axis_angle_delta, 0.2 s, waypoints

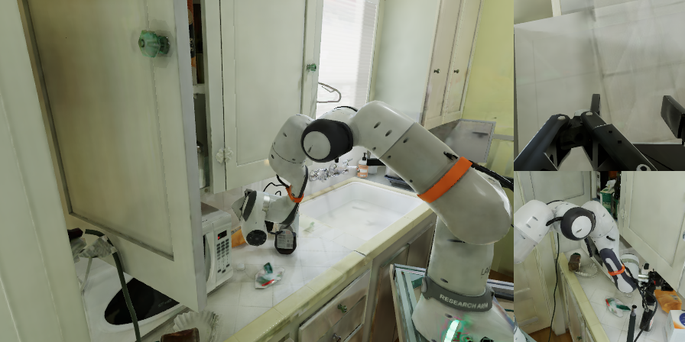R 672 -439 174, 44 -90 -1, 18 10 -98, 58. Camera 251 682 684, 30 -91 -30, -95 -31 0

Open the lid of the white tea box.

position: 0.7 -3.7 0.5; rotation: -0.17 -0.62 -0.76 7.2
